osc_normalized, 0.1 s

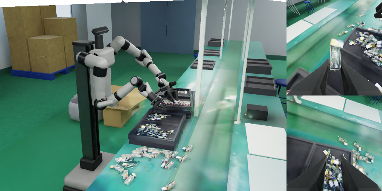R 508 -137 218, 77 7 -64, 23 -96 17, 32. L 526 78 190, 58 -65 -49, -77 -63 -9, 26. Camera 920 -1652 875, -32 88 -34, 94 35 0

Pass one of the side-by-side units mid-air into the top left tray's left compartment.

[0.026, -0.164, -0.039, 0.029, 0.025, -0.025, 0.15, -0.024, 0.155, 0.009, 0.002, 0.022, 0.104, 0.65]
